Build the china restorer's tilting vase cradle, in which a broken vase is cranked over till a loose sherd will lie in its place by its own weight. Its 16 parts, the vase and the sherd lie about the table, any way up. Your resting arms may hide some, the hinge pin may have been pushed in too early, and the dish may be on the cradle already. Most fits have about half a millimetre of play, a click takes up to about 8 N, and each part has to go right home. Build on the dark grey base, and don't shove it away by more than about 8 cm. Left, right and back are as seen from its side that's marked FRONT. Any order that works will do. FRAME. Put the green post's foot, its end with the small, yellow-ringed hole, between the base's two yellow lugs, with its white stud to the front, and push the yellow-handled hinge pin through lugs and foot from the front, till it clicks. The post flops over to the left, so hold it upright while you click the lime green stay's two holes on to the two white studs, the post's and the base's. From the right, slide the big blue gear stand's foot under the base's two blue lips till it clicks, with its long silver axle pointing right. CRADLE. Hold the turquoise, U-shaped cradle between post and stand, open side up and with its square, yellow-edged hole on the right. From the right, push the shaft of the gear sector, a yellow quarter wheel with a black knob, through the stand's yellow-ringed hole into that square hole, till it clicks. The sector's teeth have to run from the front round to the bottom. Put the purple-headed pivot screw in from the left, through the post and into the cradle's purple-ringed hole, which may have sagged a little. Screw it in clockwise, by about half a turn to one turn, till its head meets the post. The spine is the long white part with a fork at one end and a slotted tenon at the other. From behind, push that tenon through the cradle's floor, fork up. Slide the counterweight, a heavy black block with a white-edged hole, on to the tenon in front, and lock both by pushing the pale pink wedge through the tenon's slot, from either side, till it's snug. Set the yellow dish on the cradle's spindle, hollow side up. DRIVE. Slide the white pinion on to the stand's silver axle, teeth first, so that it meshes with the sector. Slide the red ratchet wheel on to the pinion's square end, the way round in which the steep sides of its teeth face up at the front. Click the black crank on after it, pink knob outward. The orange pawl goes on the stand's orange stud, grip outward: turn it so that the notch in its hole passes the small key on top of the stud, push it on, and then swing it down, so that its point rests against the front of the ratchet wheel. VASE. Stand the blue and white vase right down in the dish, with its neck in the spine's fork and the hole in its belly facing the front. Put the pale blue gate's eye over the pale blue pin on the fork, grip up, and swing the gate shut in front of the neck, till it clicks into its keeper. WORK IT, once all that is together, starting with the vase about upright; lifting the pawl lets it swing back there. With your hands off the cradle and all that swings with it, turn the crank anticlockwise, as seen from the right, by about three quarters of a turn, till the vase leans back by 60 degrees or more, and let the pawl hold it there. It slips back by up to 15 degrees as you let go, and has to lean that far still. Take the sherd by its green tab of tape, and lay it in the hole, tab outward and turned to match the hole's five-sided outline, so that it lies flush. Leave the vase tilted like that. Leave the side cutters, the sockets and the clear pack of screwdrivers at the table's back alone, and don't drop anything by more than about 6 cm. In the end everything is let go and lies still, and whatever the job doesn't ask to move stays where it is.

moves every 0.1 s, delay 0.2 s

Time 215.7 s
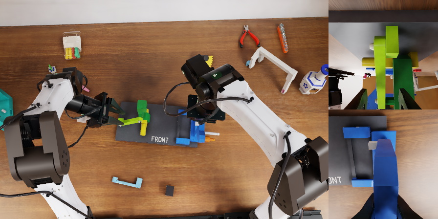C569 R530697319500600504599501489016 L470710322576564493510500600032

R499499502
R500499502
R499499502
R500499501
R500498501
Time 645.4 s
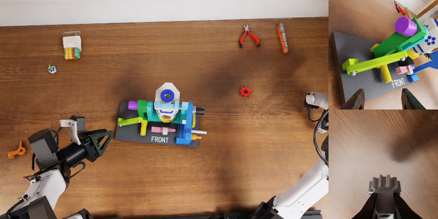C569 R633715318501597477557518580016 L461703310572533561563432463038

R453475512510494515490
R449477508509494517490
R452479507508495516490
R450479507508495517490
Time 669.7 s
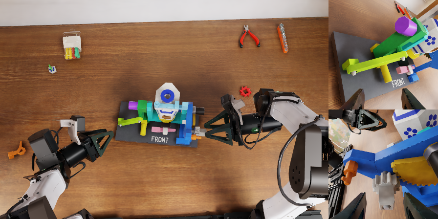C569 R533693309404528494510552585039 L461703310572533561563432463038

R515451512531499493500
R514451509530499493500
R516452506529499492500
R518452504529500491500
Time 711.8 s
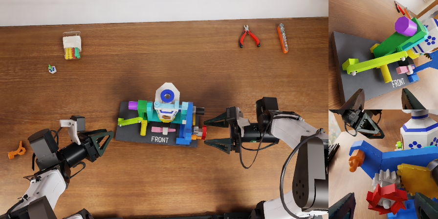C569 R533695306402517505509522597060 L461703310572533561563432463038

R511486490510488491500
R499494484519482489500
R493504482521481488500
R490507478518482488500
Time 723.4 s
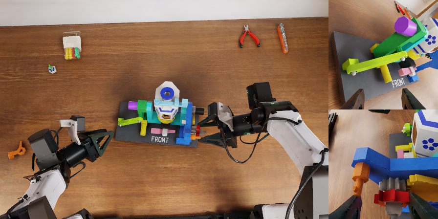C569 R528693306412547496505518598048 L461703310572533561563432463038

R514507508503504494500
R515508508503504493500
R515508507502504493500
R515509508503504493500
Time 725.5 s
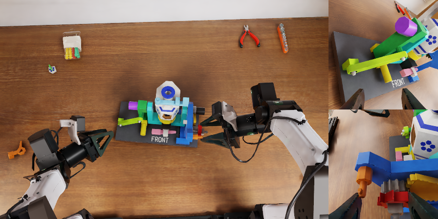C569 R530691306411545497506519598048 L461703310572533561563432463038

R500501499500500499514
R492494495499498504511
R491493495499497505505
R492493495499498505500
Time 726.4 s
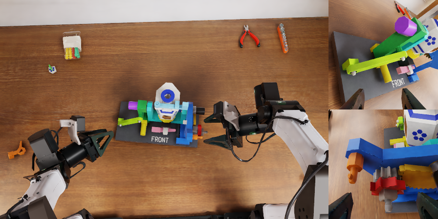C569 R533693307413550500510517598065 L461703310572533561563432463038

R501495496500497505500
R500495496500497505500
R500495497500498505500
R500496497500498505500
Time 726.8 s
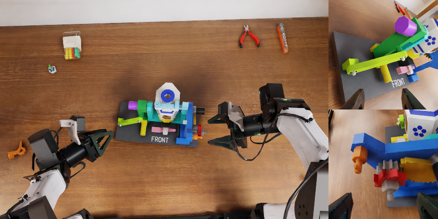C569 R535693306413550499509518598065 L461703310572533561563432463038

R500496497500498505500
R497496497499497505500
R494496498499497505500
R493496498499498505500
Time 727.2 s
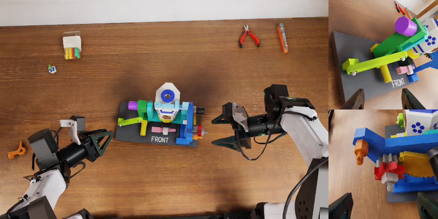C569 R538693306413549500509517598065 L461703310572533561563432463038

R493496497499499505500
R493496497498499505500
R492496497498499505500
R493496497498499504500
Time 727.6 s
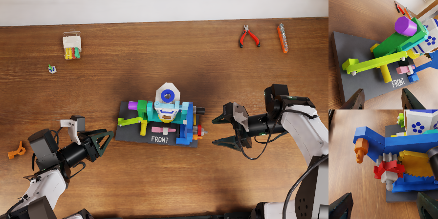C569 R538693306413549499508516598065 L461703310572533561563432463038

R495496498499499504500
R495498498
R496499498
R497499498
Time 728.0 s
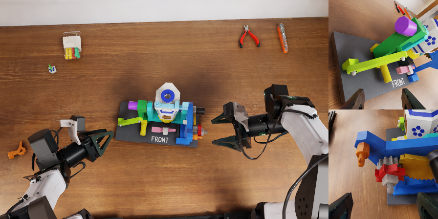C569 R538692306411546499508517598065 L461703310572533561563432463038

hold
hold
hold
hold
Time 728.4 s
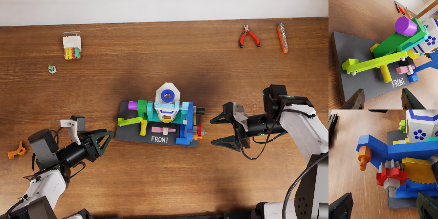C569 R537691306411545498507518598065 L461703310572533561563432463038

R515500502496504497487
R530500504492507494487
R530500508494507494493
R531506511494509491500
R531511509490511489500
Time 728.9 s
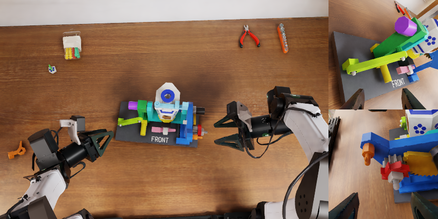C569 R541691305411546498511526596053 L461703310572533561563432463038

R535513508485514487500
R537514507482516487500
R537514505481517487500
R538515504480518487500
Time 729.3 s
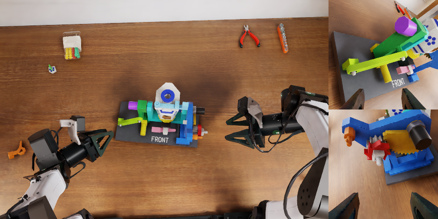C569 R549693308415553504524532592053 L461703310572533561563432463038

R538514502480519487500
R538514501479520488500
R538514500479521488500
R539513499480521489500
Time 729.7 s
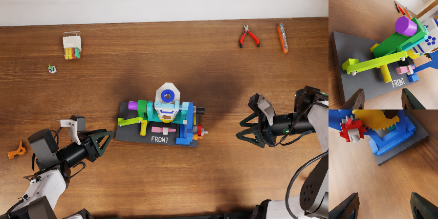C569 R559696309422563508543543579053 L461703310572533561563432463038

R539513498480521489500
R539512497481522489500
R539512495481522489500
R539511495481522489500
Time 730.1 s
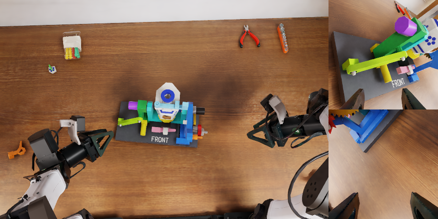C569 R569699309430571511562552560053 L461703310572533561563432463038

R540510495482522489500
R540511494482523489500
R540511491482523489500
R540510491482524489500
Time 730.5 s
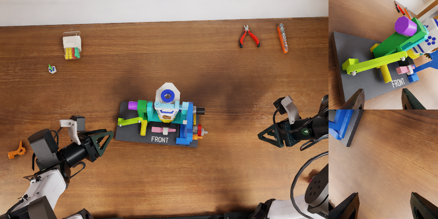C569 R579702307439578512576554536053 L461703310572533561563432463038

R540509490483524489500
R540509490484524489500
R540509488484524489500
R540508487484525489500
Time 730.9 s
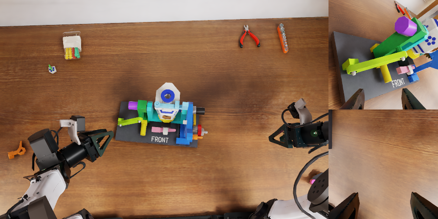C569 R589704304447584511585552508053 L461703310572533561563432463038

R541508486484525489500
R541507486485525489500
R540507484485525489500
R540506483485525489500
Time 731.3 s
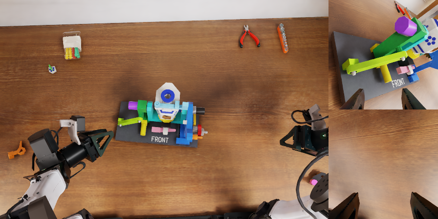C569 R598706300456589509587545481053 L461703310572533561563432463038

R540506482485525489500
R540506481485526489500
R539505479485526489500
R538505478486526488500
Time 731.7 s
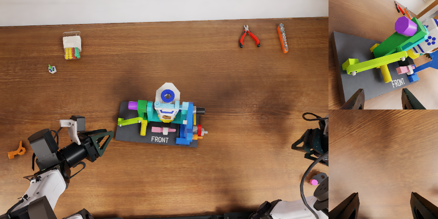C569 R607708295464593506582535455053 L461703310572533561563432463038

R538504477486526488500
R537504475486526488500
R535504475486525489500
R532504476487523489500
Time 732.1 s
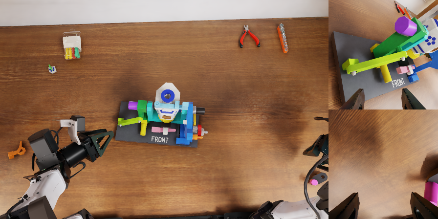C569 R615709290472596502571522433053 L461703310572533561563432463038

R528503480489519490500
R524505483491515491500
R520507485492512493500
R516508486493510494500
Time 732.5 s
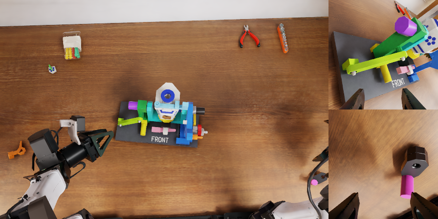C569 R622711284478598497557510418053 L461703310572533561563432463038

R513509486493509495500
R511509485494508495500
R509511484493508496500
R507512483493508497500
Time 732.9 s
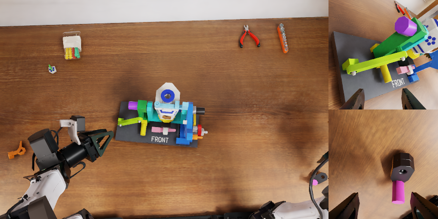C569 R625712283482598497551506414053 L461703310572533561563432463038

R505511484493507498500
R504509486494505498500
R503507487494504498500
R503506488495503499500
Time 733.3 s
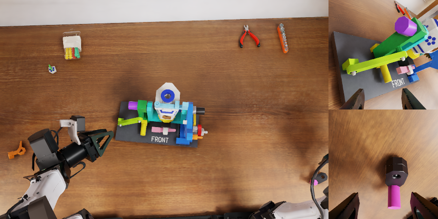C569 R626714282484599496547504412053 L461703310572533561563432463038

R503506488495503499500
R503506489495503499500
R502505491496502499500
R502503494497501499500
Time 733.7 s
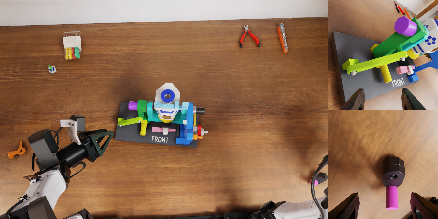C569 R627714281484599494545502411053 L461703310572533561563432463038

R501501496
hold
hold
hold
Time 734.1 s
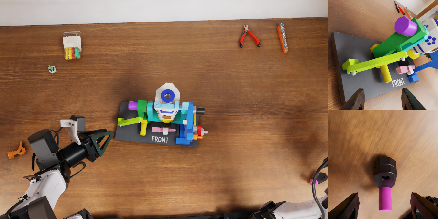C569 R627715279485598491544499410053 L461703310572533561563432463038

hold
R499506500501500500500
R499512499502501500500
R497514499
R496513499
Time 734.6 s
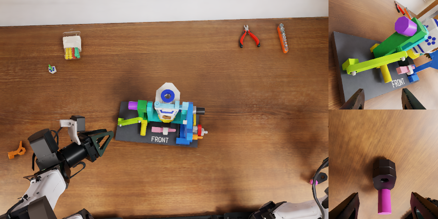C569 R628717279486599492544499410053 L461703310572533561563432463038

R496511500
R496510500
R497509500
R497509501
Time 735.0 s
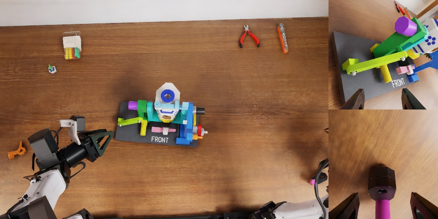C569 R627721278486599492543499410053 L461703310572533561563432463038

R497508501
R496507502
R497506502
R497505502
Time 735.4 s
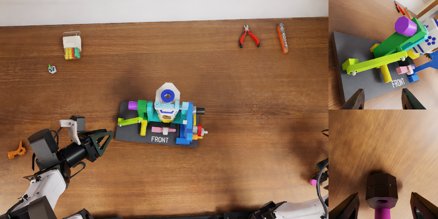C569 R627724278486599492543499410053 L461703310572533561563432463038

R497503502
R497501503
R498500503
R499500503
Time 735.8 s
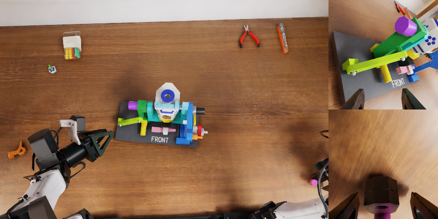C569 R626726277486599492543499410053 L461703310572533561563432463038

R499500503
R499500503
R499500503
R499500502
R500500502
R500500502
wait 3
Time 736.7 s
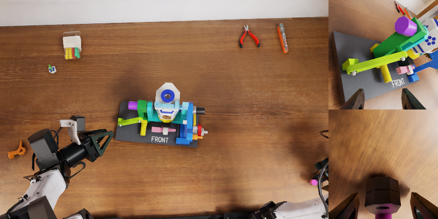C569 R626726277485599492543499410053 L461703310572533561563432463038

R501499501500499500460
R501499501500499500460
R501499501500499500481
R501499501500499500487
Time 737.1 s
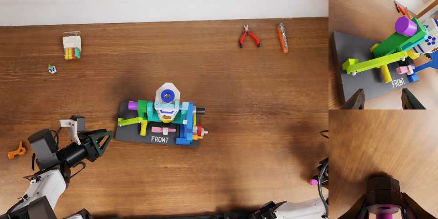C569 R626726278485599492543500410029 L461703310572533561563432463038

R501499501500499499487
R501499501500499499487
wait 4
R499485502501497501490
R497471504502495502490
R492472513505489503490
R490478521509484503490
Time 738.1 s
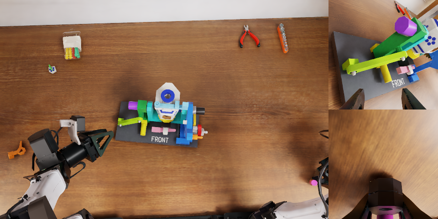C569 R624725277482598491544499410026 L461703310572533561563432463038

R483486523511480506490
R479489522511478508490
R479489523512477509490
R478490523513477509490
